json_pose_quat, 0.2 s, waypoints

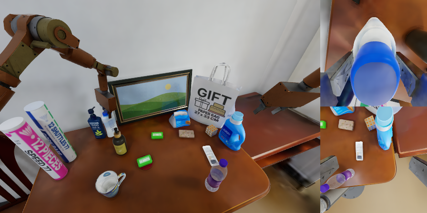R 496 -446 362, 31 16 -94, 13 -98 -13, 84. L 684 326 186, -10 10 -99, -69 -73 0, 43. Base. Camera 71 2 716, 79 0 -61, 0 -100 0
{"right": {"position": [0.496, -0.446, 0.362], "rotation": [0.074, -0.983, -0.052, -0.160], "gripper": 0.084}, "left": {"position": [0.684, 0.326, 0.186], "rotation": [0.026, -0.927, 0.369, 0.066], "gripper": 0.043}, "base": [0.000, 0.000, 0.000]}

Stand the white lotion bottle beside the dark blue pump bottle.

{"right": {"position": [0.496, -0.445, 0.362], "rotation": [0.073, -0.983, -0.053, -0.160]}, "left": {"position": [0.683, 0.327, 0.183], "rotation": [0.026, -0.927, 0.369, 0.067], "gripper": 0.032}}
